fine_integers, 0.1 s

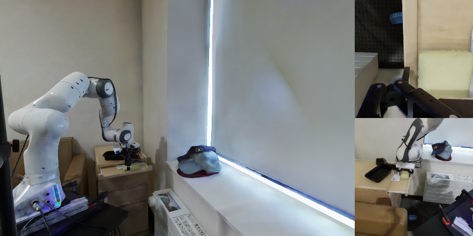R 615 116 -16, 2 5 -100, 61 79 5, 88. Camera -380 -810 524, 89 45 -12, 45 -89 1
61482,11597,-1639,-10139,-29696,-885,8832

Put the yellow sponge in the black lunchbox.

62073,11597,-1850,-9964,-30044,-1041,8831
